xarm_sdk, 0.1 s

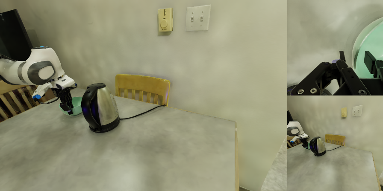R 650 231 61, 12 7 -99, 71 69 14, 40. Camera 279 -473 460, 76 46 -45, 48 -87 -8
arm.set_servo_cartesian([650.0, 231.0, 60.9, 172.2, 1.6, 134.0])
arm.set_gripper_position(383)

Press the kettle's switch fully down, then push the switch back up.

arm.set_servo_cartesian([644.0, 226.9, 95.2, 172.2, 1.7, 134.4])
arm.set_gripper_position(387)
